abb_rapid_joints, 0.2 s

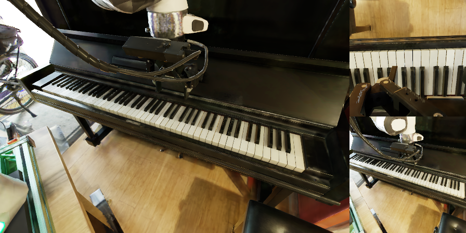R joints -9 8 -1 -130 -4 136 -29, 509 -100 177, -6 -5 -100, -38 93 -2, 89. Camera 268 -412 476, 43 56 -71, 75 -65 -5
MoveAbsJ [-9.2,7.6,-0.7,-130.2,-3.9,136.0,-29.2], vmax, fine, tool0;
g_MoveTo 88.8;

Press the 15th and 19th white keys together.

MoveAbsJ [-11.7,21.6,0.3,-124.2,-0.4,146.2,-34.9], vmax, fine, tool0;
